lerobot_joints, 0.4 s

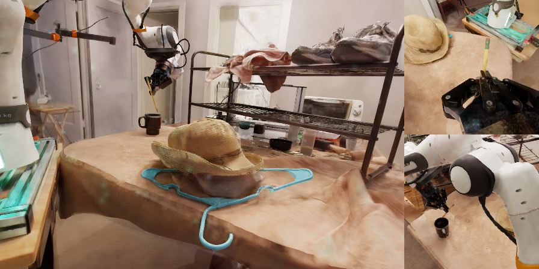R joints 26 41 15 -79 -18 70 -4, 437 259 195, -47 -58 -67, -74 67 -5, 7. Camera 188 -662 245, 47 85 -23, 88 -46 7
{"j1.pos": 25.7, "j2.pos": 40.6, "j3.pos": 15.0, "j4.pos": -78.8, "j5.pos": -17.7, "j6.pos": 70.0, "j7.pos": -3.6, "grip.pos": 8}

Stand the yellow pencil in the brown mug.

{"j1.pos": 27.1, "j2.pos": 43.0, "j3.pos": 15.5, "j4.pos": -75.1, "j5.pos": -18.1, "j6.pos": 63.6, "j7.pos": -6.5, "grip.pos": 0}
